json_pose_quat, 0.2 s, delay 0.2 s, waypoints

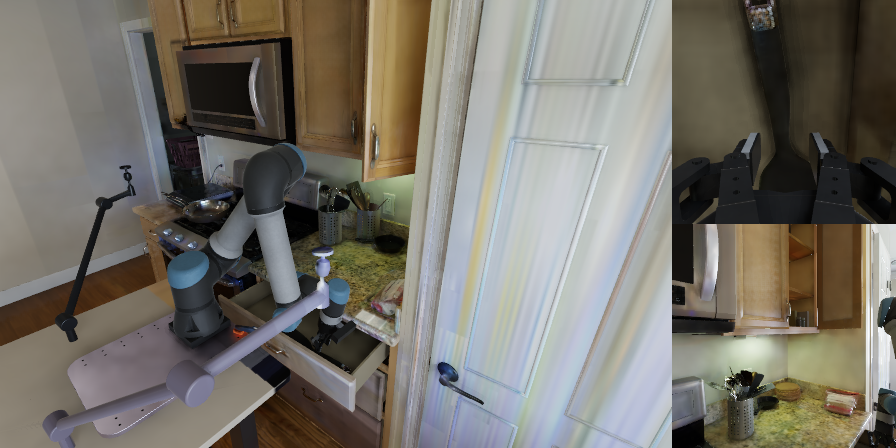R 297 -268 -88, 4 27 -96, -100 7 -2, 36. Camera -402 -888 790, 71 57 -40, 63 -78 0
{"arm": {"position": [0.297, -0.268, -0.088], "rotation": [0.110, -0.675, 0.724, 0.086], "gripper": 0.036}}

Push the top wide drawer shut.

{"arm": {"position": [0.237, -0.329, -0.016], "rotation": [0.215, -0.485, 0.843, 0.087], "gripper": 0.000}}
